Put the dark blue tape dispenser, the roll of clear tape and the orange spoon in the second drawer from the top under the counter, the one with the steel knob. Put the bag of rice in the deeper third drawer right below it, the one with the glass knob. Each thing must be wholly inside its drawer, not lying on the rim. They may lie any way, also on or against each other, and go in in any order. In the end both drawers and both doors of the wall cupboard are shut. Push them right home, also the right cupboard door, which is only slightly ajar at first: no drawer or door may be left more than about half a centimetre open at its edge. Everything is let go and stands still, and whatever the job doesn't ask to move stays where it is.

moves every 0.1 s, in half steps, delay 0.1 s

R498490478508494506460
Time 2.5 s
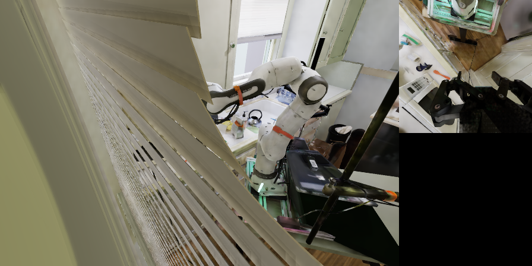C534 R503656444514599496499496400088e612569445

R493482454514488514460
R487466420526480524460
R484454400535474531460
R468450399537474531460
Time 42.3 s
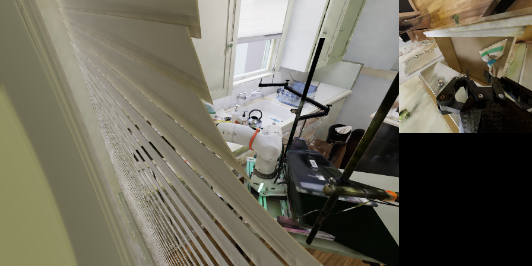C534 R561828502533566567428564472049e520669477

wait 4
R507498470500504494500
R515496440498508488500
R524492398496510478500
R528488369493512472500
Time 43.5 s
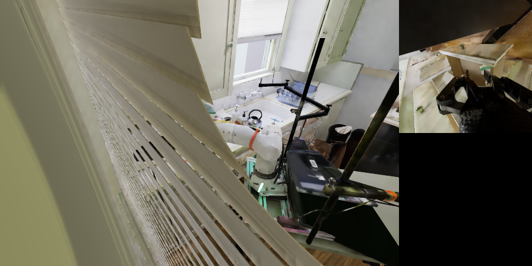C534 R566825479549564559435572477049e519670472

R535542445502498482500
R533568467504494486500
R522572490506492490500
R514570506506492492500e523576456
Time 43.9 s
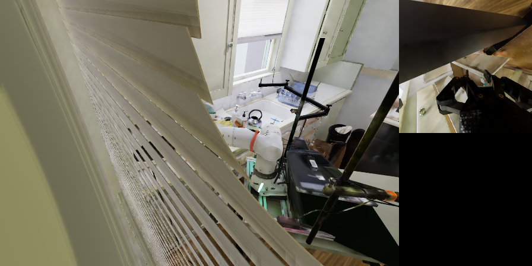C534 R571828466556561557441577476049e519675465

R496552522508492494500e517556460
R483538534508492496500
R473528537508492498500
R473522537506494498500
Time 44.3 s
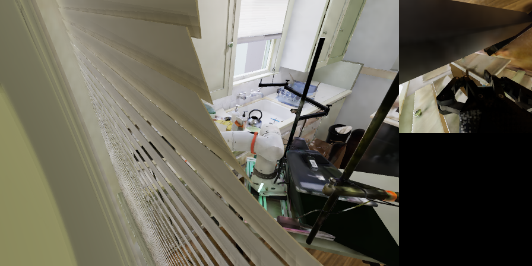C534 R571834469555558560442579478049e520681461

R465518553506492500500
R453518573508488504500e502508480
R432518603512484508500e500506480
R416516626514480510500
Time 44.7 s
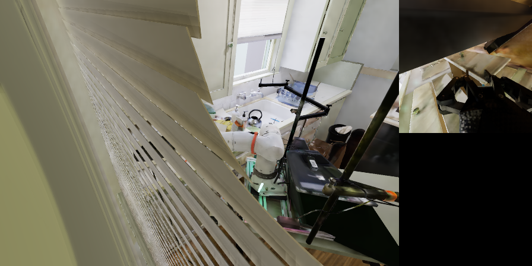C534 R569835473554557562442578478049e520682460

R403510640516478512500
R397508646516476512500
R404508636514478512500
R414508622514478510500
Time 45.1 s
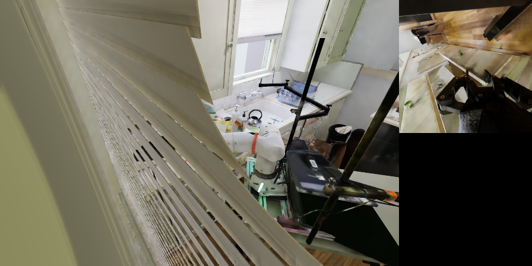C534 R558836489546556569439576480049e520681458

R436508593510480508500
R453508569508482506500
R467510551508484504500
R473510541508484504500
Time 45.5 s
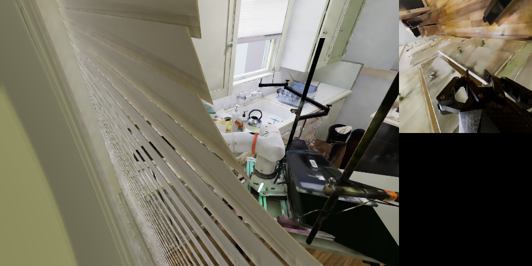C534 R549836503540554574436574480049e520681459

R477512536508484506500
R477514538510484508500
R475514542510484510500
R475514544512484512500
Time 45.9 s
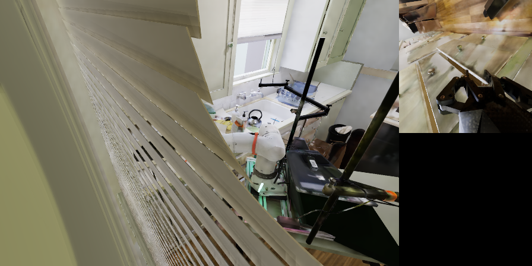C534 R547836505536553576436574479049e520682458

R475514546512484512500
R475514546512484512500
R481514538510488508500
R485514532508492506500
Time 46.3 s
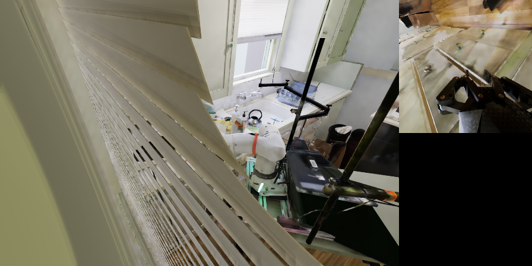C534 R545836509531552579435572477049e520683458

R490512524506496504500
R490512520508496504500
R490510520508496504500
R490510520508496504500e510518506
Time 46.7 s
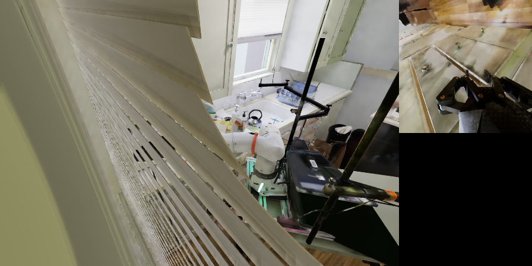C534 R544836510528552580435572476049e521683461

R490508520506498504500e508516500
R490506520506498504500
R488502518506498502500
R488500518504496502500
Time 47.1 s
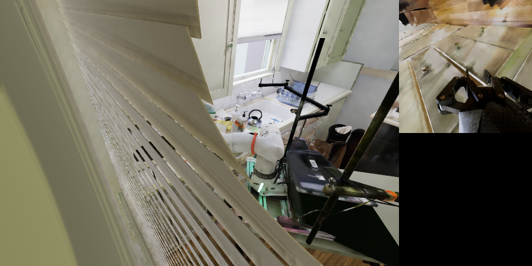C534 R545838510528552581434571477049e522685463

R486498518e500504494
R486498518e500502494
R486496518
R486496518
R486496518
R486496518
R496484506504492492516
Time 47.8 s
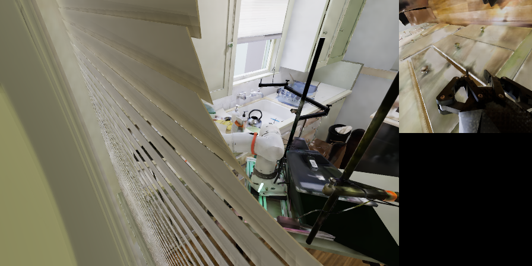C534 R545838510528551581434572477049e522685463

R504470496502486482516
R506450492503480470514
R504436484503476462505
R502418480503472454500
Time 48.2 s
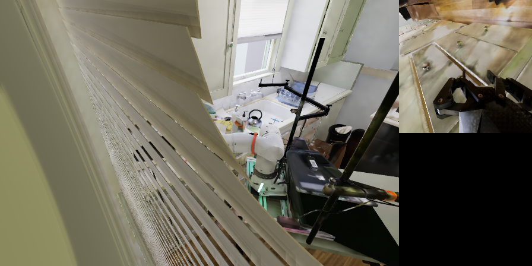C534 R545836511527548583440576475066e522685462

R504406478505470450500
R508398476505472446500
R512394476507472444500
R516394474507474442500
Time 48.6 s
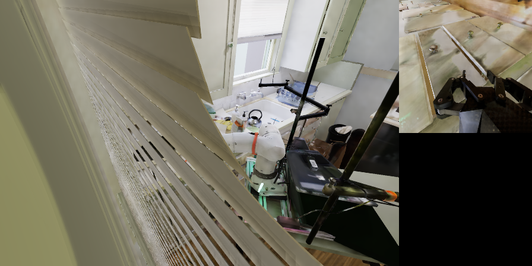C534 R542827512522540589460587471066e520681458

R521396472505474440500
R523396472505476440500
R525396472505476440500
R523396472507476442500
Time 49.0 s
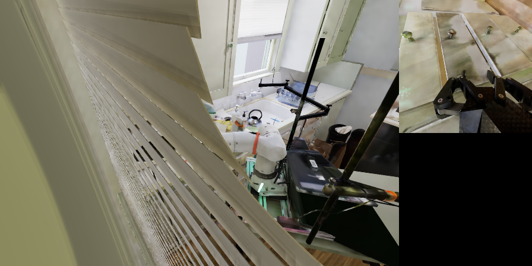C534 R541815512517531594487595471066e517675453

R522394474507476442500
R522416476505484456500
R522438478501492470500
R524458480500498480500
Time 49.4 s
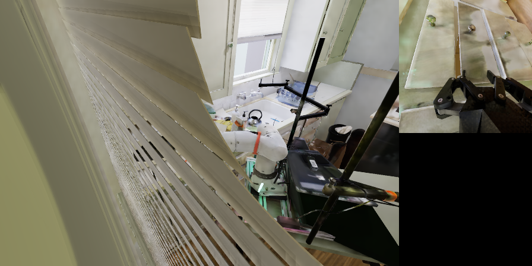C534 R541805510511524597511596475066e516671448

R526468482500502484500
R526474484500502486500
R526476482498502488500
R522480482498502492500
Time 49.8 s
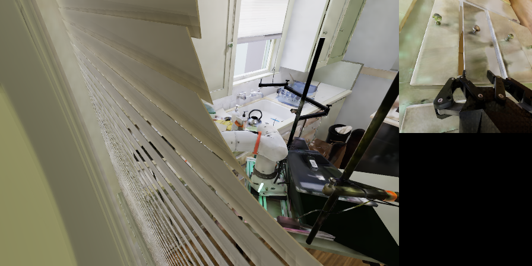C534 R541803510511523597515596476066e515669447

R514486484498502494500
R508492490
R502500496
R500506500
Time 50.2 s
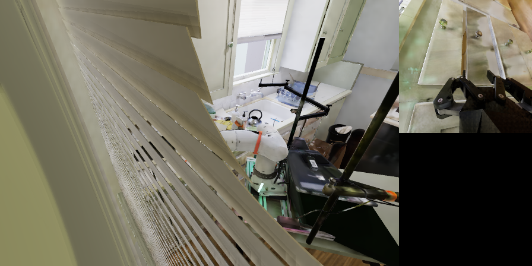C534 R543800508512522597519595476066e515667446

R502508502
R502510502
R502508504
R502506504
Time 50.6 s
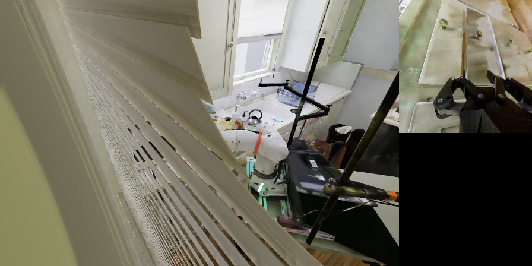C534 R543800508512523597519595475065e514666445

R500506506
R500504506
R500504504
R500504502
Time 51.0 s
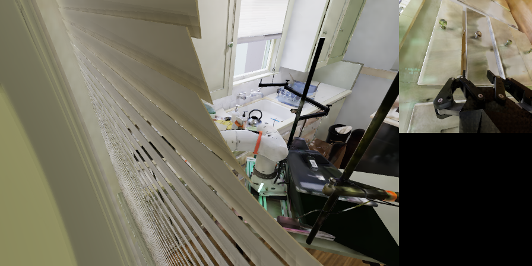C534 R544800508512523596519595475065e514666446

R500504500
R500504500
R500504500
R500504500
R502504500
R502504498
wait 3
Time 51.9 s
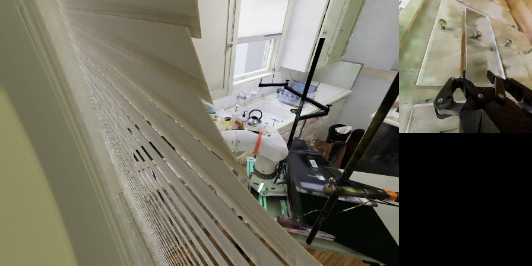C534 R544801508513523596518595475065e515667446

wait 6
R500502516
R503506530
R505508542
R505512552
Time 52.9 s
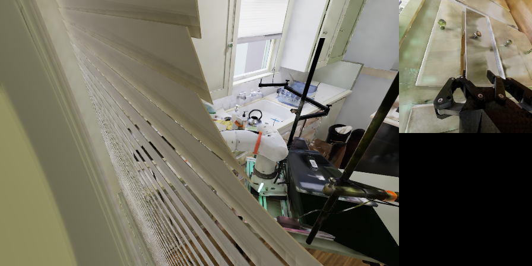C534 R544801509513523596518595475065e515667446

R505516554
R503518552
R503518546
R501518540
